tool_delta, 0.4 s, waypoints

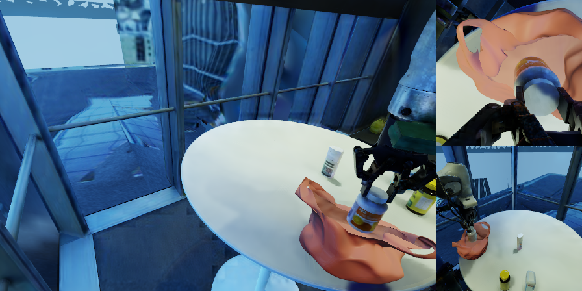R 344 284 330, 1 100 -1, -93 1 36, 40. Camera 459, 3 50 87, 100 -6 0

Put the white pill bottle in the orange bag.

R497494551499500498460
